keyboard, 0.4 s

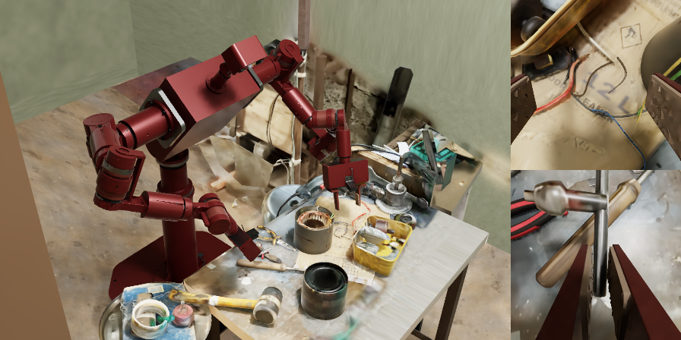R -10 1199 1309, 39 88 26, 55 0 -83, 8. L 300 1180 1529, 10 93 -35, -94 -3 -34, 67. Base. Camera 1283, 0 56 83, 100 0 0

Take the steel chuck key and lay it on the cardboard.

R> d59 r38 w34 i1 q11 l2 x8 L> a78 r49 s24 k5 e25
